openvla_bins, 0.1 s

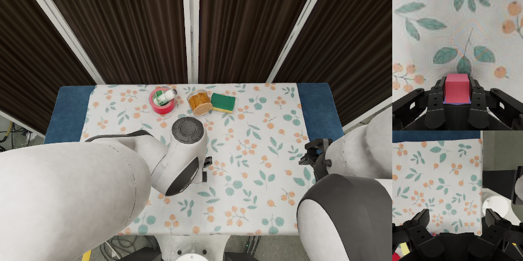R 239 115 454, 3 40 92, -3 92 -40, 85. L -14 127 751, 1 39 92, -100 1 1, 32. Camera 773, -2 -39 -92

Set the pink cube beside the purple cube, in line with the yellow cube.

128 128 128 128 128 128 255 127 128 126 128 129 127 181
